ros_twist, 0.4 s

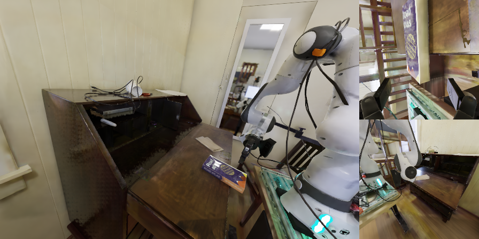R 222 -133 46, 31 85 -43, -10 -42 -90, 85. Camera 391 488 385, 32 -89 -32, -91 -38 17

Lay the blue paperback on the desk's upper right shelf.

twist: {linear: {x: 0.005, y: 0.027, z: -0.032}, angular: {x: 0.04, y: 0.01, z: -0.04}}
gripper: {position: 0.084}
